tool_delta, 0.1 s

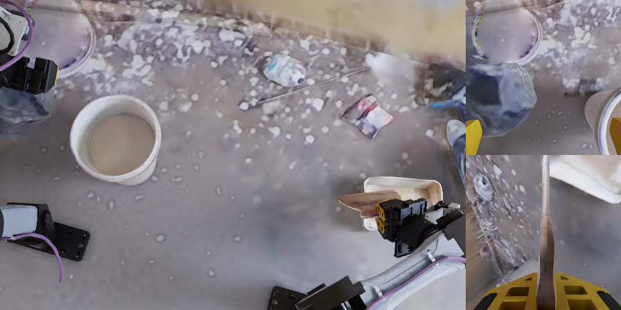R 287 1103 209, -41 75 51, 5 58 -81, 6. L -392 993 468, 13 88 46, 96 1 -28, 93. Camera 1303, 0 96 28, 100 0 0

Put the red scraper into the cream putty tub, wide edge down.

R523507481496510505494 L500500500
